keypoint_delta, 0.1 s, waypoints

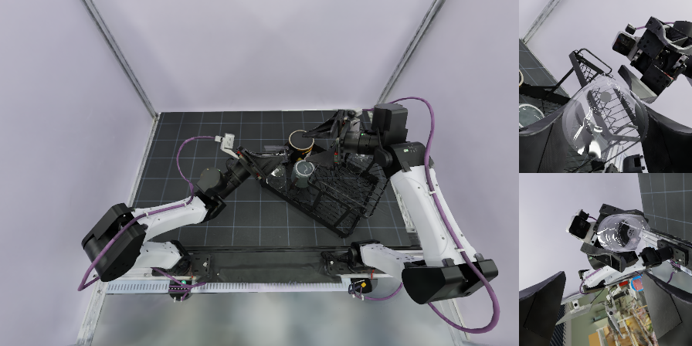R 125 486 362, -86 33 39, 23 94 -26, 79. L 36 542 370, 75 -30 59, 23 -72 -66, 61. Camera 856, -2 87 50, 100 2 0

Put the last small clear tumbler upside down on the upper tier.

R494498501497479493487491493 L503476504475499520502438469
